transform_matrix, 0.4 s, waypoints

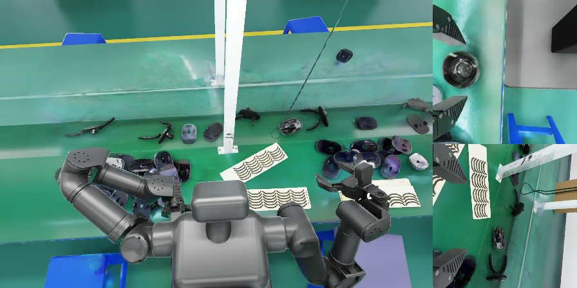R 262 -448 256, 74 32 -59, 38 -92 -2, 108. L 163 175 35, -1 1 -100, -6 100 1, 85. Camera -106 6 1226, 46 -2 -89, -6 -100 -1
right matrix: 0.553 0.380 0.742 0.262 0.205 -0.925 0.321 -0.448 0.808 -0.025 -0.589 0.256; gripper: 0.108
left matrix: -0.998 -0.058 -0.009 0.163 -0.058 0.998 0.008 0.175 0.008 0.009 -1.000 0.035; gripper: 0.085

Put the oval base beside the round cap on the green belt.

left matrix: -0.995 -0.027 -0.096 0.231 -0.027 1.000 -0.001 0.137 0.096 0.001 -0.995 0.105; gripper: 0.086
